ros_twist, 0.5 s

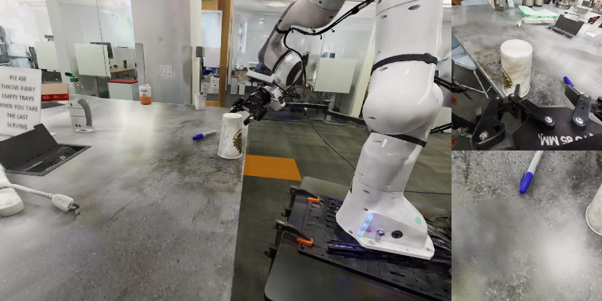R 470 -188 107, 41 75 -52, 90 -43 10, 88. Camera 148 643 358, 36 -84 -39, -91 -42 5

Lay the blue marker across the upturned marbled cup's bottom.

twist: {linear: {x: 0.104, y: -0.010, z: -0.021}, angular: {x: -0.65, y: 0.30, z: 0.09}}
gripper: {position: 0.089}
